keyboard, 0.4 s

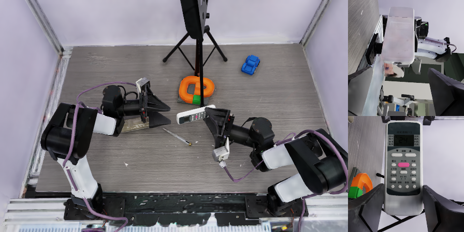R 88 797 448, -94 2 33, -1 -100 2, 54. L -47 791 456, 100 3 8, 2 -100 6, 79. Camera 958, -2 87 49, 100 3 0

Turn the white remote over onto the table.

R> x20
